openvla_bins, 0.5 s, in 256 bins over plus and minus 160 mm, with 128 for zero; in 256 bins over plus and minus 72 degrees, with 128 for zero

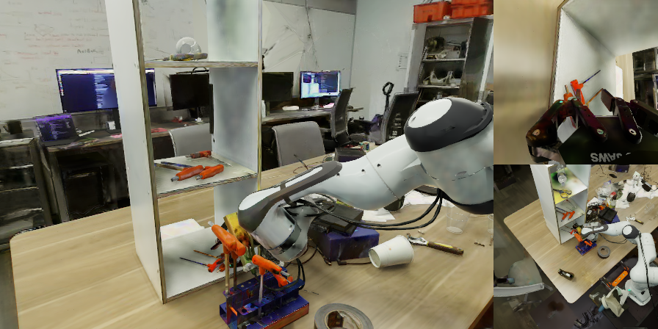R -87 270 942, -71 54 45, -42 -84 34, 38. Camera 596, -1 -96 -29

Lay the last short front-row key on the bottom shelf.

128 128 128 128 128 128 123
